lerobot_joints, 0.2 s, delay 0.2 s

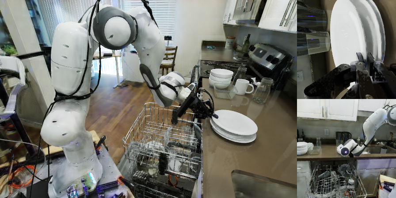R joints -26 15 21 -127 -105 125 48, 615 -218 48, 43 -81 -40, -20 34 -92, 7. Camera -25 -506 484, 52 71 -48, 81 -59 2
{"j1.pos": -26.4, "j2.pos": 15.5, "j3.pos": 21.0, "j4.pos": -127.2, "j5.pos": -104.7, "j6.pos": 125.1, "j7.pos": 47.7, "grip.pos": 9}

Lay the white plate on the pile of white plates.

{"j1.pos": -26.4, "j2.pos": 15.0, "j3.pos": 21.1, "j4.pos": -127.5, "j5.pos": -104.5, "j6.pos": 125.1, "j7.pos": 47.5, "grip.pos": 0}
